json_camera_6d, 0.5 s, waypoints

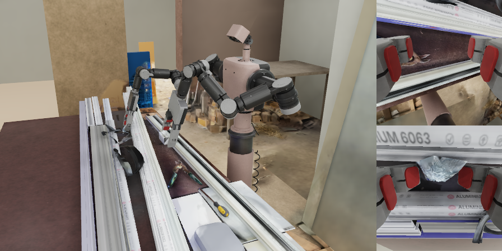R -434 19 2382, -28 92 27, 23 34 -91, 52. L -106 61 1796, -26 73 63, -25 -68 69, 106. Camera 866, 0 -94 -34
{"right": {"position": [-0.434, 0.019, 2.382], "rotation": [0.933, 0.188, 0.308, 0.233, 0.338, -0.912], "gripper": 0.052}, "left": {"position": [-0.106, 0.061, 1.796], "rotation": [-0.932, -0.024, -0.361, -0.250, -0.681, 0.688], "gripper": 0.106}}

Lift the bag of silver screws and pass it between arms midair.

{"right": {"position": [-0.431, 0.017, 2.381], "rotation": [0.934, 0.185, 0.306, 0.233, 0.336, -0.913], "gripper": 0.045}, "left": {"position": [-0.105, 0.063, 1.793], "rotation": [-0.931, -0.019, -0.364, -0.256, -0.677, 0.690], "gripper": 0.106}}
